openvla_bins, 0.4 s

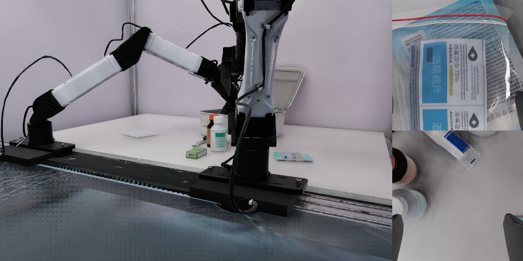R 133 -116 882, 7 47 88, 100 2 -9, 70. L 175 -32 1141, 64 53 55, 55 17 -81, 85. Camera 237, 0 -98 -19

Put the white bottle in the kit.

128 128 128 128 128 128 208 109 96 123 125 130 132 255
